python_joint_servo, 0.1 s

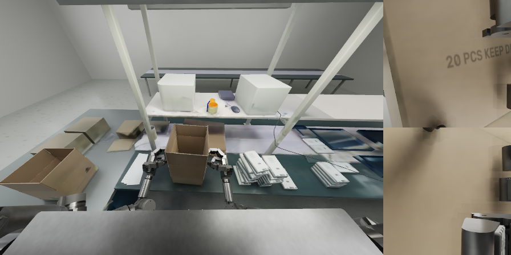R joints -92 101 -141 35 -130 -80 51, 444 -111 260, 19 95 26, -94 9 34, 59, tips -59 -57 142, -75 -126 141, -49 -141 138, -5 -90 65. L joints -105 -84 -24 51 107 -65 -50, 457 149 263, -3 -96 27, 96 -10 -25, 62, tips -60 79 132, -69 144 127, -51 180 130, -11 105 32. Torso joints 45. Base. Camera 56 1 860, 76 -1 -65, -1 -100 0
right.servo_j([-1.604, 1.769, -2.468, 0.610, -2.275, -1.397, 0.898])
right.gripper.move(0.059)
right.move_thumb(-0.059, -0.057, 0.142)
right.move_index(-0.075, -0.126, 0.141)
right.move_middle(-0.049, -0.141, 0.138)
right.move_ring(-0.005, -0.090, 0.065)
left.servo_j([-1.831, -1.465, -0.419, 0.883, 1.874, -1.143, -0.866])
left.gripper.move(0.062)
left.move_thumb(-0.060, 0.079, 0.132)
left.move_index(-0.069, 0.144, 0.127)
left.move_middle(-0.051, 0.180, 0.130)
left.move_ring(-0.011, 0.105, 0.032)
torso.move(0.045)
base.move(0.000, 0.000, 0.000)

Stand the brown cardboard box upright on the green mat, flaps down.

right.servo_j([-1.625, 1.754, -2.473, 0.649, -2.275, -1.392, 0.878])
right.gripper.move(0.063)
right.move_middle(-0.050, -0.143, 0.139)
left.servo_j([-1.854, -1.450, -0.404, 0.866, 1.891, -1.126, -0.908])
left.gripper.move(0.061)
left.move_thumb(-0.059, 0.078, 0.132)
left.move_middle(-0.049, 0.176, 0.130)
